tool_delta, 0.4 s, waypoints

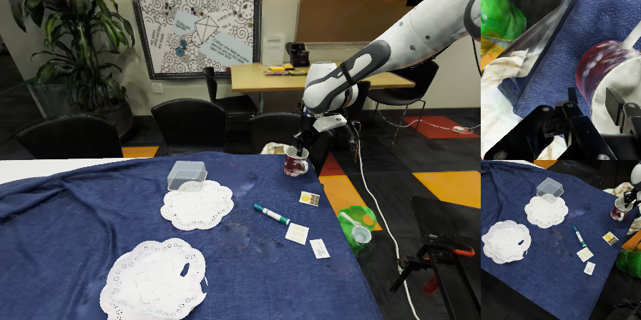R 249 515 798, -5 100 -3, -85 -6 -53, 36. Camera 588, -1 57 82, 100 1 0

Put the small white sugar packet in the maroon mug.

R526521431502494505506
